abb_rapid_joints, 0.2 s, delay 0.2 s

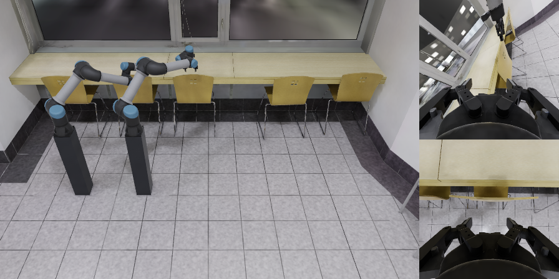R joints -225 -45 56 -113 -77 -44, 723 -757 190, 30 1 -95, 1 -100 0, 85. L joints -234 -39 68 -186 -87 44, 673 -374 250, 58 -72 -38, -72 -24 -65, 85. Camera -2283 -935 1819, 77 0 -64, 0 -100 0
T_ROB_R: MoveAbsJ [-225.2,-45.4,55.5,-112.8,-77.5,-44.3], vmax, fine, tool0;
T_ROB_R: g_MoveTo 85.0;
T_ROB_L: MoveAbsJ [-233.9,-38.7,67.6,-186.4,-87.5,43.6], vmax, fine, tool0;
T_ROB_L: g_MoveTo 84.9;

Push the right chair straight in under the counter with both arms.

T_ROB_R: MoveAbsJ [-225.4,-46.0,56.0,-112.5,-77.5,-44.4], vmax, fine, tool0;
T_ROB_L: MoveAbsJ [-233.8,-38.9,67.5,-186.1,-87.6,43.7], vmax, fine, tool0;
